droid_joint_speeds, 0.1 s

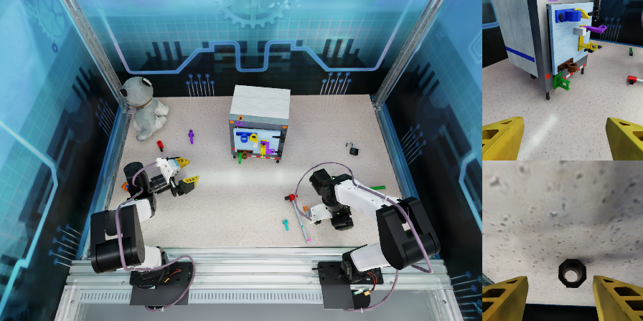R joints 20 84 39 -55 25 -72, 183 -313 31, 0 -45 -89, 100 7 -4, 49. L joints 13 82 22 39 70 20, 308 214 149, 52 -84 -14, -85 -53 0, 65. Camera -151 34 984, 51 1 -86, 0 -100 -1

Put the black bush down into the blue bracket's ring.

[-0.04, 0.05, -0.09, 0.16, 0.01, -0.02, 0.47, 0.00, 0.00, 0.00, 0.01, 0.00, 0.00, 0.30]
